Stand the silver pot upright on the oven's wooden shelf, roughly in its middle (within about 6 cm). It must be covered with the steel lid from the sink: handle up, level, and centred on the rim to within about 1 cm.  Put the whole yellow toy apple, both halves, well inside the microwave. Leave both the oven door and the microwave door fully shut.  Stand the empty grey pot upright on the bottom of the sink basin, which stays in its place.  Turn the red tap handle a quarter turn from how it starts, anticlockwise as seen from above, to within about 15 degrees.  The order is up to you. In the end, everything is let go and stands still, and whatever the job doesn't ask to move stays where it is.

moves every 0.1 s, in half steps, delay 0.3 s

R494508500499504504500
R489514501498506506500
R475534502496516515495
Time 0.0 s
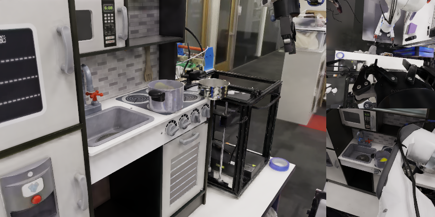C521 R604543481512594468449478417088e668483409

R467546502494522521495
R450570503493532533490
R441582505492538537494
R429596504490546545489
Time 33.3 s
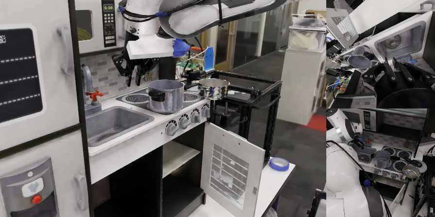C521 R480562457485592536407499462024e610502415

R478542505498514499505
R485528502499508498500
R492510498
R498500499
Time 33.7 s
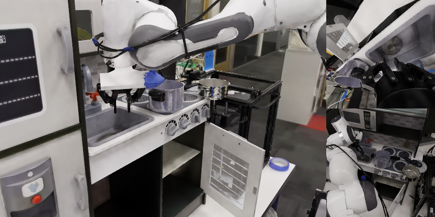C521 R472581458493594534402500481036e595517416

hold
hold
hold
hold
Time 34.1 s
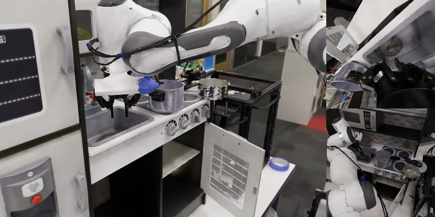C521 R471584458495594534401501483038e592521417

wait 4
R498512499498498499500
R496526499494496500500
R488556499488490499500
R482576499484486498500
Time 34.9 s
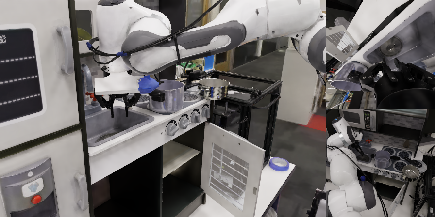C521 R471584458495594534401501483038e592522417

R480572499488490499500
R482556499494494500500
R488534497
R492528500
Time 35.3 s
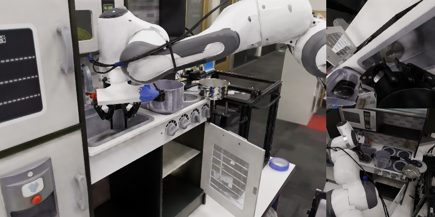C521 R469595458495597526403501476038e591525419

R493516502499500502462
R496508501499500502462
R498502499500500500465
R500502500498500499475
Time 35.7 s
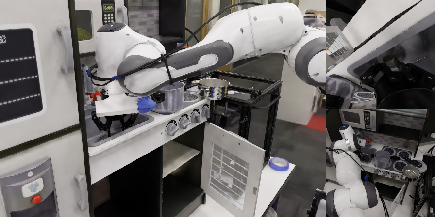C521 R467603457494597524403501474036e589529420

R500504500498500499485
R498502501500500500495
hold
hold
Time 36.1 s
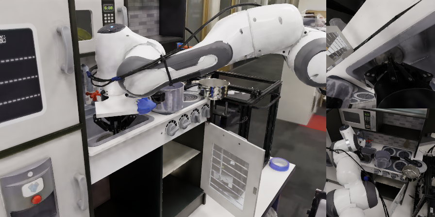C521 R467603457494597523403500474004e588529420

hold
hold
R500488500
R500476500
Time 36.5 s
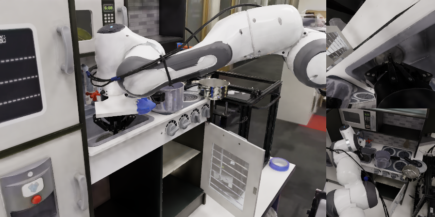C521 R467603457494597523403501474003e588530420

R502438501
R504412499500498500497
R521380499498484499497
R533370498498470499497
R552376507500464500497
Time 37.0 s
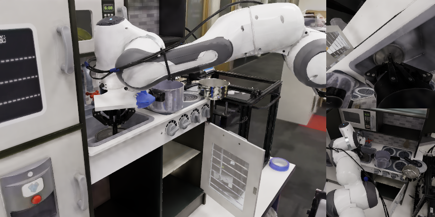C521 R467596458494597524403500474003e589528420

R559390513500462500497
R571428537500462500497
R580452558498462499497
R597482581498464501497e599422526
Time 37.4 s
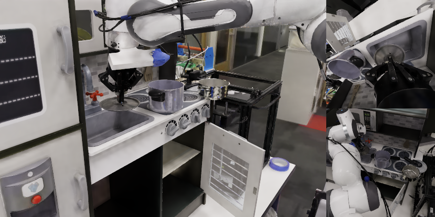C521 R473569459489597522411501454003e598515419

R603492589498466501497e600432522
R610500593499472502497
R611500589499480502497
R611500583499490502497
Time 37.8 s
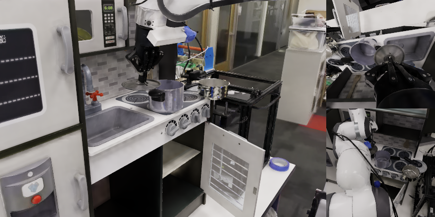C521 R490560472484597518427501432003e614499422

R613500583
R614500586
R613500583
R613500581
